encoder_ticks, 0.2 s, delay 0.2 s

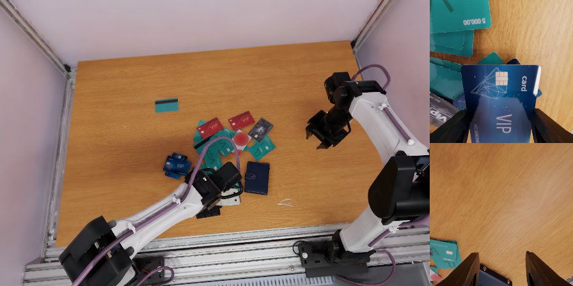R joints -2 108 86 -74 -8 52, 328 -292 93, -11 14 -98, -81 -58 1, 37. L joints -55 99 64 -54 -3 31, 180 61 49, 5 2 -100, -100 -7 -5, 53. Camera 68 32 864, 34 -1 -94, -9 -100 -2
2025,3278,3024,1211,1958,2642,37,1421,3177,2778,1437,2014,2398,53

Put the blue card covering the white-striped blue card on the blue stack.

2025,3278,3024,1211,1958,2642,37,1421,3161,2785,1433,2015,2403,49
